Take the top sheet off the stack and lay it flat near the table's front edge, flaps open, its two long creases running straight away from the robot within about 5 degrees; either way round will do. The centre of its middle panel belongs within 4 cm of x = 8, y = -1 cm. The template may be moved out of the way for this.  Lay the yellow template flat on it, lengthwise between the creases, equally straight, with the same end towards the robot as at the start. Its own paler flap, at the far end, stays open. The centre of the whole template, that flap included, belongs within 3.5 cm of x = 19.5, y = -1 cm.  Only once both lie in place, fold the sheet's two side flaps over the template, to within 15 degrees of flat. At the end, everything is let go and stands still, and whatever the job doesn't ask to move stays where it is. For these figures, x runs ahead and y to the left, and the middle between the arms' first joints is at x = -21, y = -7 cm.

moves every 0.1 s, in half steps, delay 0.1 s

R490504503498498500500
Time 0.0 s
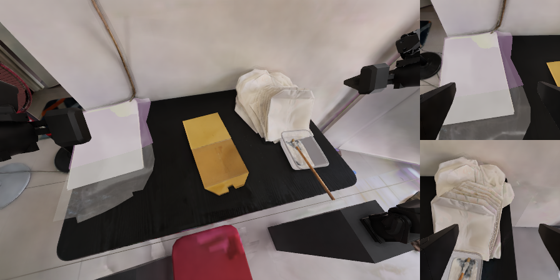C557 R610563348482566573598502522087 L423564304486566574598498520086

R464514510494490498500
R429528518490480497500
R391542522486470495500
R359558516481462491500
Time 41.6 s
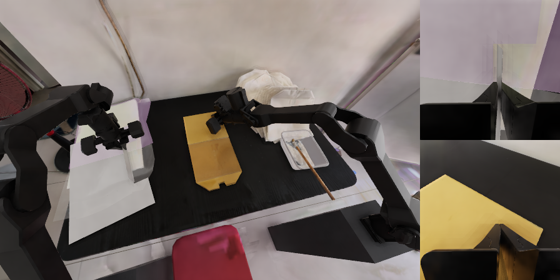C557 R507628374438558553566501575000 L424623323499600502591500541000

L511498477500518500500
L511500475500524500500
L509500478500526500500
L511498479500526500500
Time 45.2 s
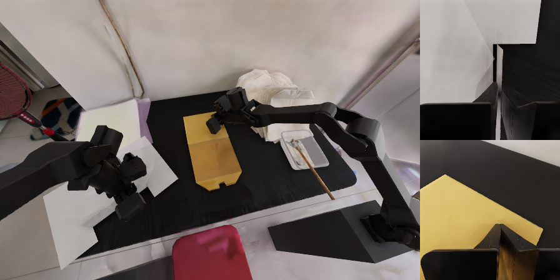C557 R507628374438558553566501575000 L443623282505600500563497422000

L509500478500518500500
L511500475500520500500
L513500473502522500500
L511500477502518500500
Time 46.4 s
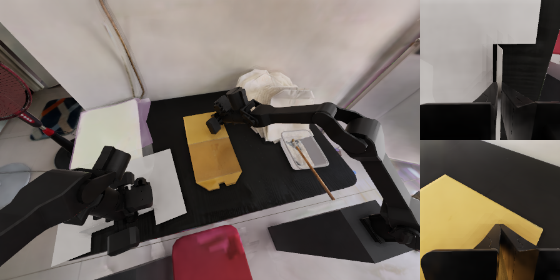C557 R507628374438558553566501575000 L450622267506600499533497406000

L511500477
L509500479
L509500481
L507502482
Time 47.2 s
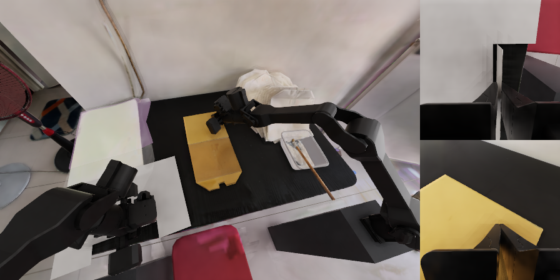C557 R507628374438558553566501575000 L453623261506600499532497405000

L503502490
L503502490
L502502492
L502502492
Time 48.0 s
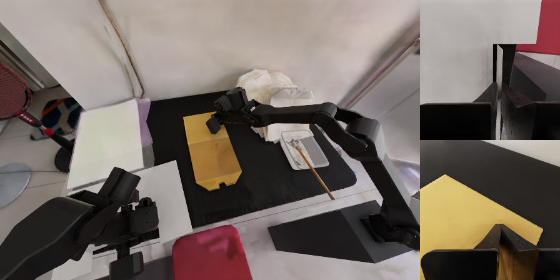C557 R507628374438558553566501575000 L454623257506600499532497405000

L504502492
L501502490
L504500492
L504500492
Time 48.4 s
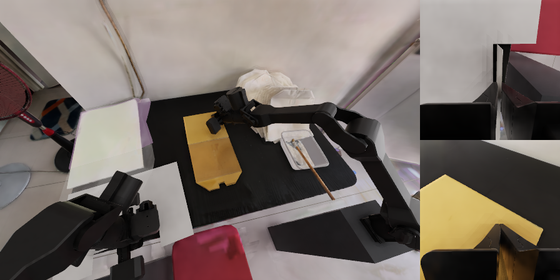C557 R507628374438558553566501575000 L455623256506600499532497405000

L502502496
hold
hold
hold
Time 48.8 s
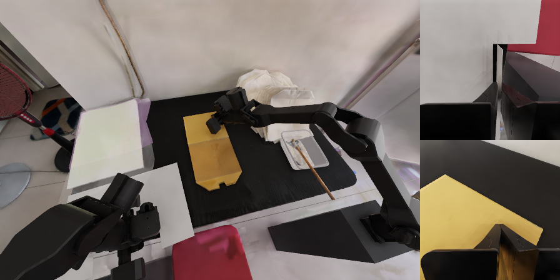C557 R507628374438558553566501575000 L455624255506600499532497405000

hold
L500502500
L500506500
L500506500
L500506500
L500508500
L500508500
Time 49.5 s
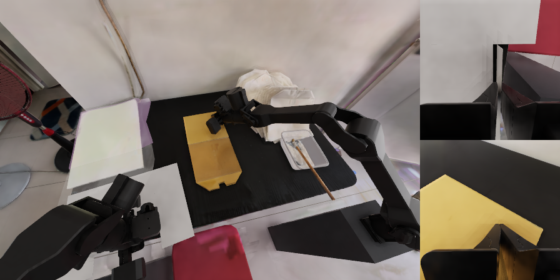C557 R507628374438558553566501575000 L455625255506600499532498405000

L500508500
L500500500
L500500500
L500500502
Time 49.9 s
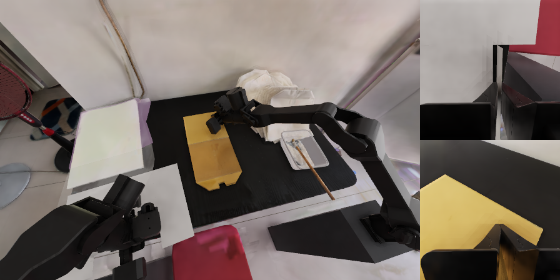C557 R507628374438558553566501575000 L455625255506600499532497405000

hold
hold
L512498503
L524498505
L530498506
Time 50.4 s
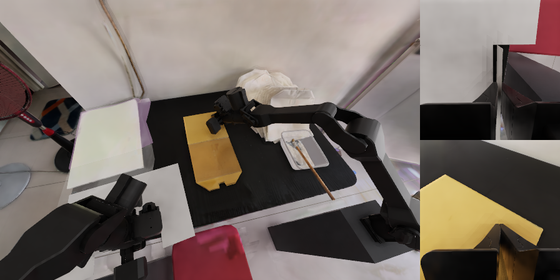C557 R507628374438558553566501575000 L458625256505600499532498405000

L528498507
L528498507502502500500
L524498507
L524498507
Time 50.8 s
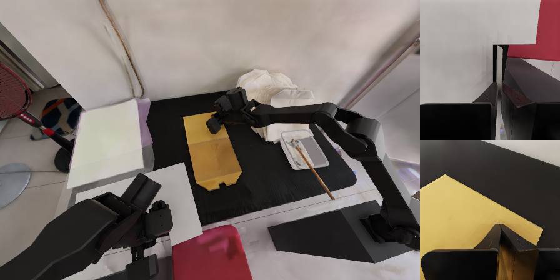C557 R507628374438558553566501575000 L464625257506600500531498405000

L526498507
L530498506500502500500
L528500509
L528500509
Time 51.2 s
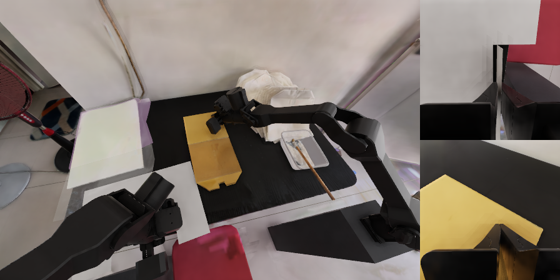C557 R507628374438558553566501575000 L469625258506600499530498405000

L524500507
L526498507500502500500
L526498507
L530498508
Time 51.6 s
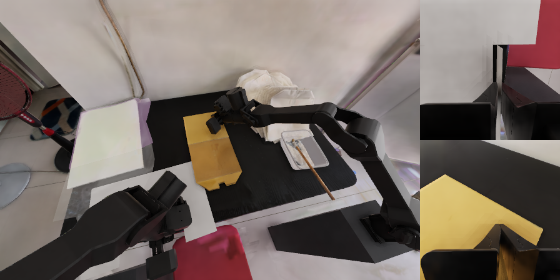C557 R507628374438558553566501575000 L475625260505600499529498404000

L528500507
L528498507
L526498505500502500500
L526498507
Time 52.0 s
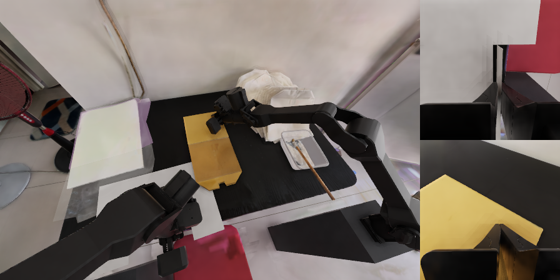C557 R507628374438558553566501575000 L479625261505600499529498404000

L526500507
L528498509
L530500506500502500500
L530500506
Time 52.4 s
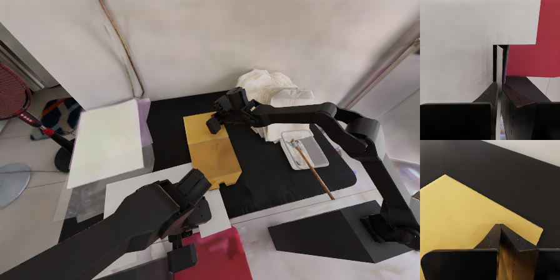C557 R507628374438558553566501575000 L485625262505600499528498404000

L526500505
L526498507
L526498509500502500500
L528498507
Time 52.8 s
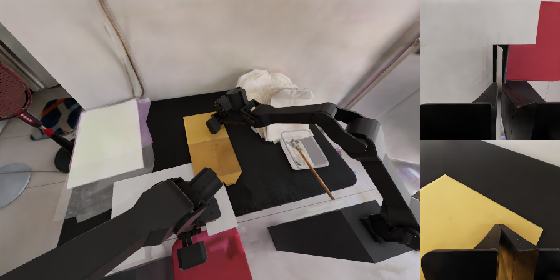C557 R507628374438558553566501575000 L490625264505600499527498404000

L528500505
L528498507
L526498507500502500500
L526500507
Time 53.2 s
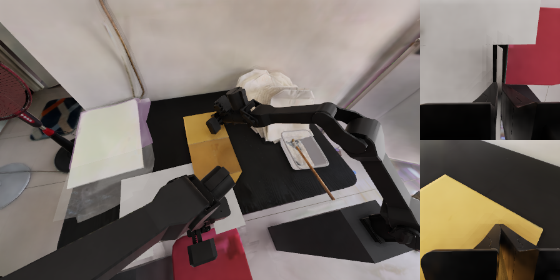C557 R507628374438558553566501575000 L496625265504600499526498404000

L528500507
L528498507
L528498507502502500500
L528498507
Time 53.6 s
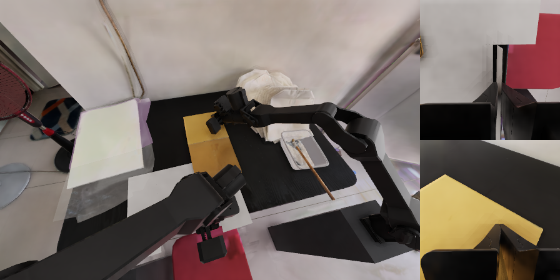C557 R507628374438558553566501575000 L502625266504600499525498403000

L526500507
L526498509
L526498509500502500500
L528498509
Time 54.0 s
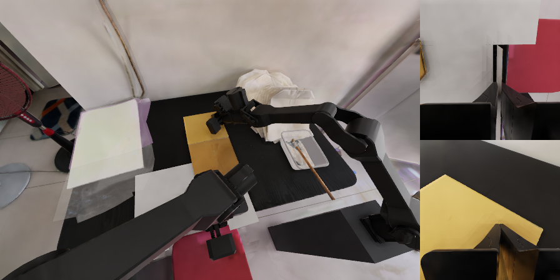C557 R507628374438558553566501575000 L507625268504600499525498403000

L527500511
L527498511
L524498509
L525498511500502500500
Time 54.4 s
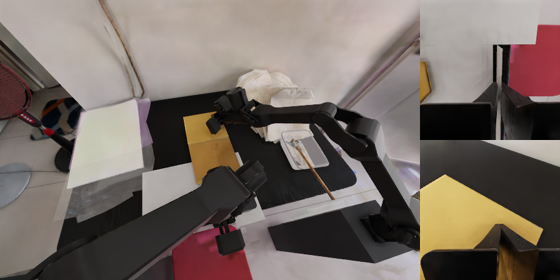C557 R507628374438558553566501575000 L512625270504600499524498403000

L525500513
L525500517
L525498515
L523498513500502500500
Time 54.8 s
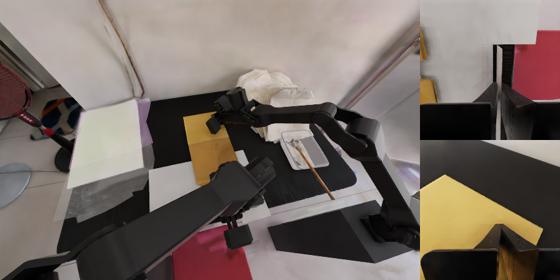C557 R507628374438558553566501575000 L517625273504600499524498403000

L521498513
L517500509
L515500509
L515500509500502500500
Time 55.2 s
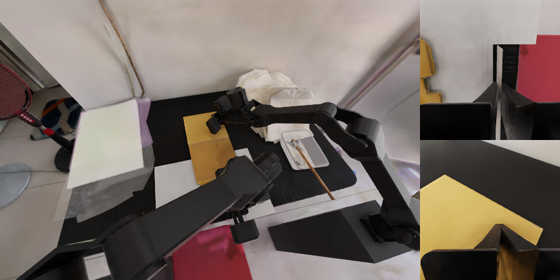C557 R507628374438558553566501575000 L521625275504600499523498403000

L515498509
L512498507
L510498507
L508498508
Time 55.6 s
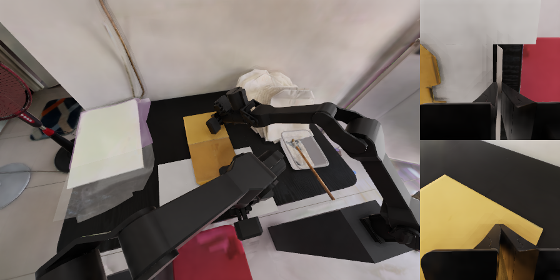C557 R507628374438558553566501575000 L523625277504600499522498403000

L508500506
L508500506
L506498506
L506498506
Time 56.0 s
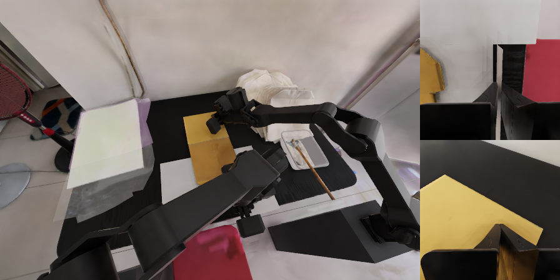C557 R507628374438558553566501575000 L525625278504600499522498403000

L508500506500502500500
L508500506
L506498506
L506500504
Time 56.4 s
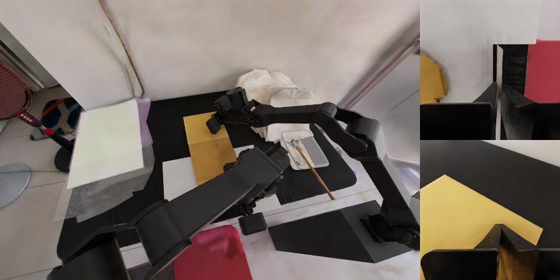C557 R507628374438558553566501575000 L526625279504600499522498402000

L508500506
L508500506
L506498506
L504498502
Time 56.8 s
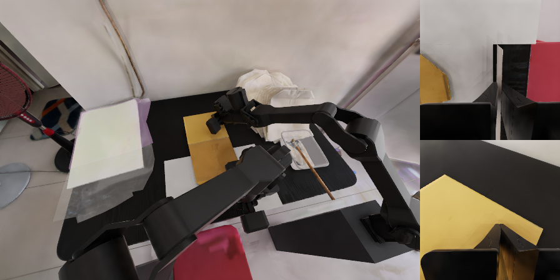C557 R507628374438558553566501575000 L528625280504600499522498402000

hold
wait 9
L502500500
L504500502
L504498504
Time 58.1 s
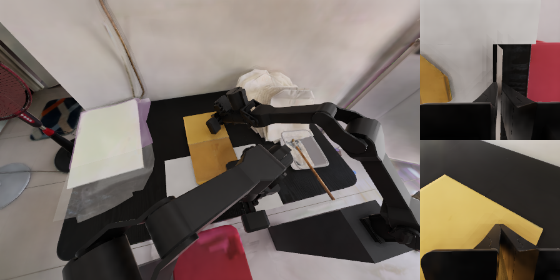C557 R507628374438558553566501575000 L528625280504600499521498402000

L504500502
hold
hold
hold
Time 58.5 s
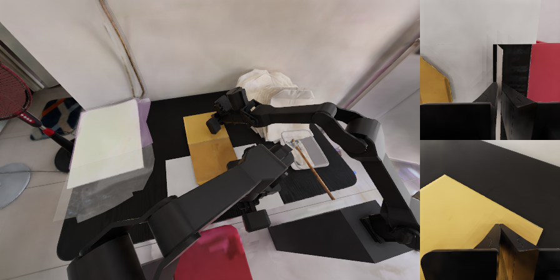C557 R507628374438558553566501575000 L528625280504600499521498402001

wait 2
R500492500 L502500496500500500516
R500484500 L502500494500500500516
R500474498 L501500488500500500529
R500468500 L503500486500500500513
R498466500 L503498486500500500507
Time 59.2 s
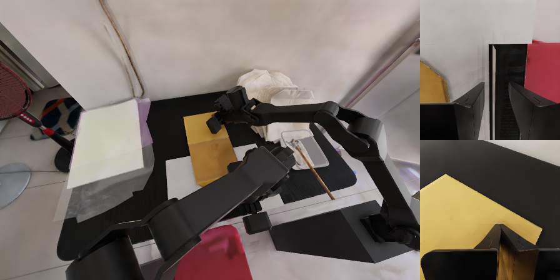C557 R507626373439559553566501575000 L529625278503600499521498402034

R498470500 L501500490
R502470500 L501500490
R502466496 L503500490
R504464494 L503500488
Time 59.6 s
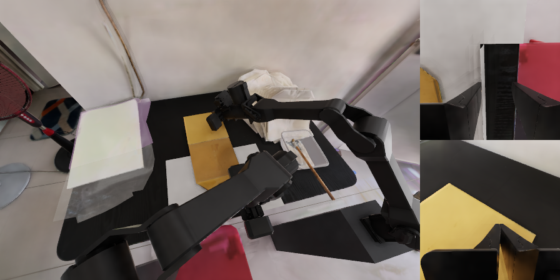C557 R508620373439559553566501575000 L529625276503600499521498402031

R506466494 L503500490
R504470494 L501500490
R506472494 L499502490
R506472494 L501502490
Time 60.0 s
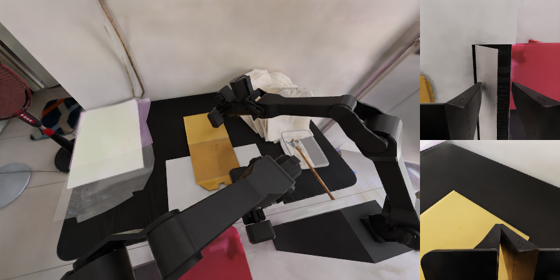C557 R509615372439559553566501575000 L530625274503600499521498402031

R506474494 L502502492
R506474494 L502502494
R506478494 L502502494
R504480494 L500504494
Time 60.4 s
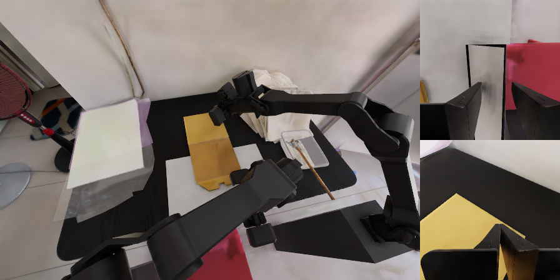C557 R510611371439559553566501575000 L530626272503600499521498402031

R502480494 L500502494
R502486496 L502500496
R502486498 L500502498
R504488496 L502500498
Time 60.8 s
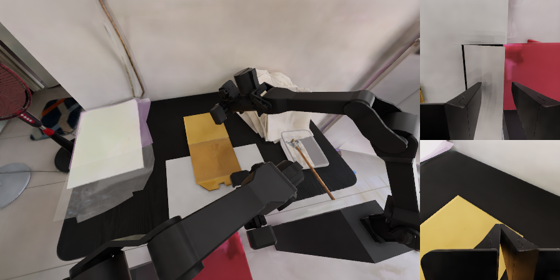C557 R511609370439559553566501575000 L530626272503600499521498402031

R504486496 L500502498
R504486496 L500502496
R502484496 L500502496
R504484496 L500502498
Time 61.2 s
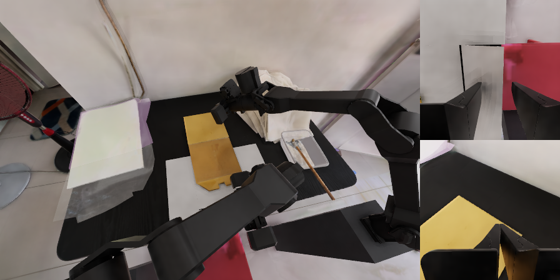C557 R512608369439559553566501575000 L530627271503600499521498402031

R504486496 L500502498
R504488498
R502486498 L500502496
R502484496
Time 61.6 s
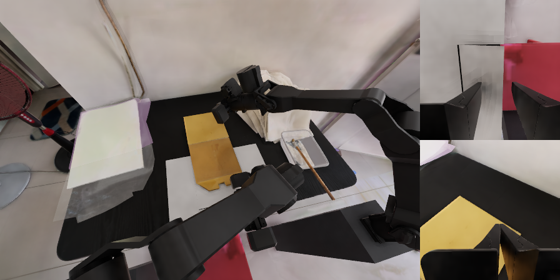C557 R513606369439559553566501575000 L530627271503600499521498402031

R504486496 L500502496
R504488496 L500502496
R504488496 L500502498
R502488498
